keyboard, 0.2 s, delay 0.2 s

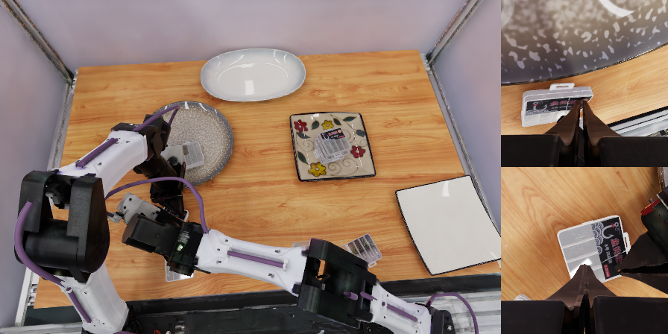R -190 767 180, -44 76 49, 53 -22 82, 0. L -170 771 225, 29 94 -18, 96 -29 4, 0. Camera 795, 0 91 40, 100 0 0

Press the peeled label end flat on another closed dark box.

-
